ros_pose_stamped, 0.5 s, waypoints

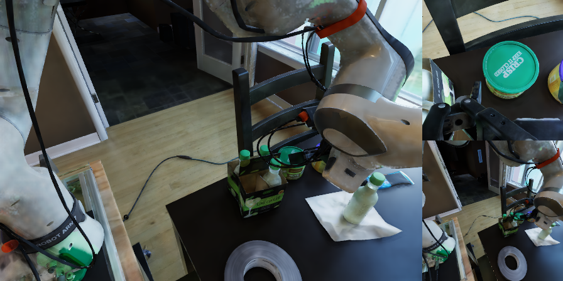R 606 -139 112, 19 63 -75, 95 -30 0, 88. Camera 158 -400 573, 38 65 -66, 85 -53 -3
pose: {position: {x: 0.6059, y: -0.1387, z: 0.1125}, orientation: {x: -0.754, y: -0.554, z: -0.283, w: 0.211}}
gripper: {position: 0.0884}

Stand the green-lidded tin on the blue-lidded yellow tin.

pose: {position: {x: 0.6108, y: -0.1373, z: 0.0778}, orientation: {x: -0.758, y: -0.543, z: -0.293, w: 0.210}}
